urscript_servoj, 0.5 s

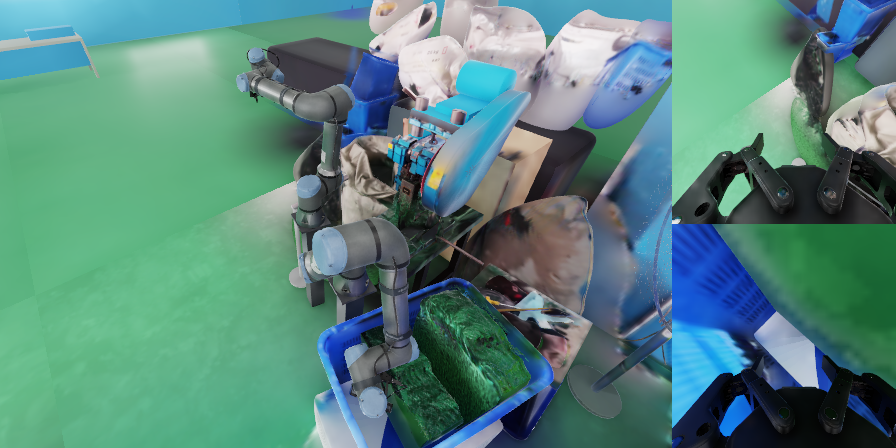R joints -185 -127 -121 -42 101 -140, -117 -625 -86, 23 33 -92, 68 -73 -9, 88. L joints 25 -83 -93 -72 71 41, -20 796 478, 15 46 -88, 94 -35 -3, 87. Camera -424 -998 1151, 32 68 -66, 91 -42 0
servoj([-3.2355, -2.2250, -2.1182, -0.7337, 1.7669, -2.4440]) # right
rq_move(0) # right
servoj([0.4330, -1.4436, -1.6223, -1.2618, 1.2401, 0.7163]) # left
rq_move(1) # left

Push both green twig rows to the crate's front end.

servoj([-3.2389, -2.2754, -2.1011, -0.7383, 1.7885, -2.5453]) # right
